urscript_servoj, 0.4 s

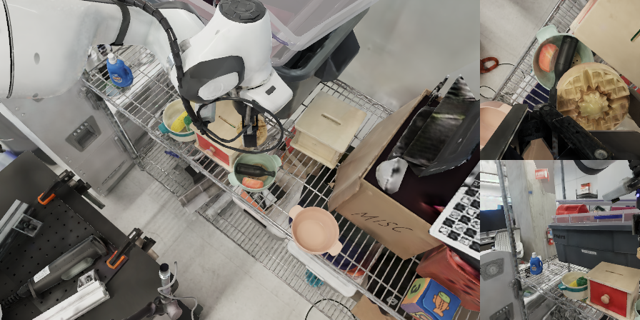R joints -1 41 -18 -85 12 127 29, 704 -197 208, 4 -4 -100, 77 64 0, 71. Camera 365 -455 891, 34 30 -89, 64 -77 -1
servoj([-0.0185, 0.7120, -0.3142, -1.4815, 0.2069, 2.2110, 0.5062])
rq_move(50)

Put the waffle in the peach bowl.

servoj([-0.2347, 0.8241, -0.2737, -1.3577, 0.2224, 2.2328, 0.1249])
rq_move(167)
